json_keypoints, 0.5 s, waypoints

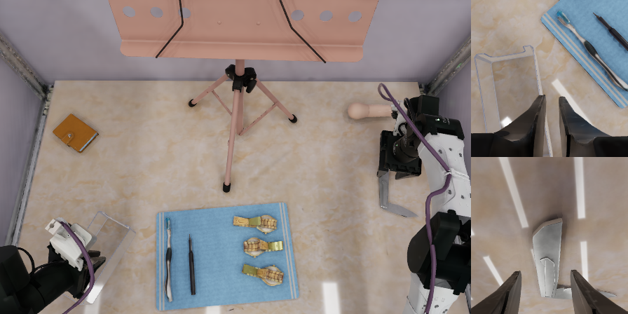R 472 -400 44, 16 -4 -99, -17 -99 1, 45. L 244 273 184, 65 -47 -60, -58 -81 1, 12. Camera 148 -6 929, 38 0 -92, 0 -100 -1
{"right": {"points": [452.0, -396.1, 162.1, 477.0, -368.2, 43.5, 466.2, -432.7, 44.1]}, "left": {"points": [165.6, 329.8, 255.8, 234.5, 260.3, 184.6, 253.0, 286.2, 184.3]}}

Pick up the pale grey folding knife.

{"right": {"points": [453.1, -398.1, 130.2, 477.3, -370.0, 11.5, 465.9, -434.9, 12.1]}, "left": {"points": [165.5, 329.9, 255.8, 234.3, 260.0, 184.8, 253.1, 286.4, 184.4]}}
